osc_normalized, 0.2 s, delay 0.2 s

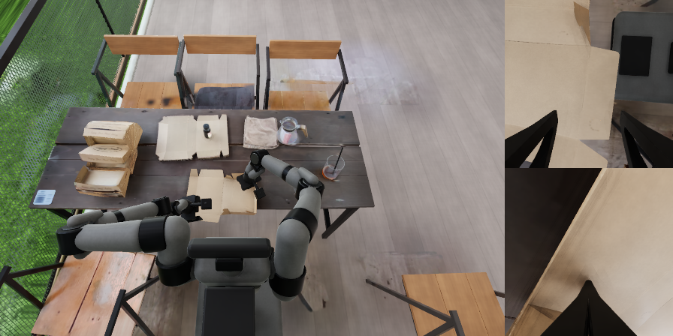R 413 -37 14, -5 15 -99, -52 84 15, 0. L 267 165 74, 9 -40 -91, -100 -6 -8, 59. Camera -126 -35 1210, 47 -2 -88, -1 -100 2

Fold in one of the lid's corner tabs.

[0.000, 0.000, 0.000, 0.000, 0.000, 0.000, 1.00, -0.007, 0.070, 0.009, -0.001, -0.067, -0.010, -0.34]
